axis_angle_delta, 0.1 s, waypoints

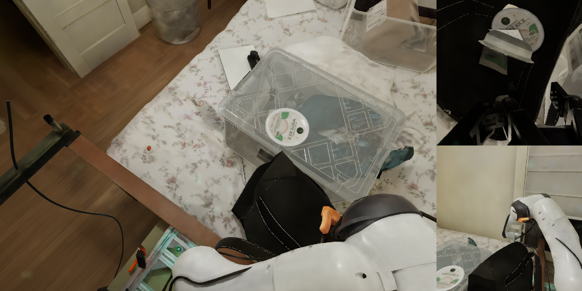R 334 -191 125, -2 93 -37, 86 20 47, 44. Camera 84 53 965, 35 24 -91, 57 -82 0

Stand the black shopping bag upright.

position: -0.1 0.1 -0.1; rotation: 0.48 0.77 0.43 0.5; gripper: 4.4
